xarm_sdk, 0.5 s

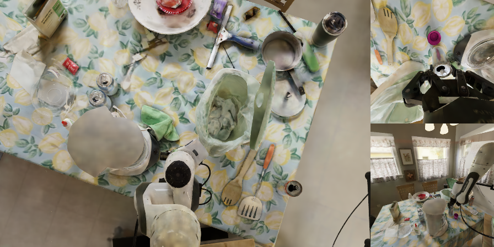R 461 -78 143, 23 -5 -97, 21 98 0, 57. Camera 367 -67 1544, 14 -2 -99, -10 -99 1
arm.set_servo_cartesian([461.1, -77.8, 143.2, -179.8, 13.5, 167.8])
arm.set_gripper_position(549)

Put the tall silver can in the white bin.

arm.set_servo_cartesian([463.1, -74.8, 213.3, -181.1, 10.3, 151.5])
arm.set_gripper_position(538)
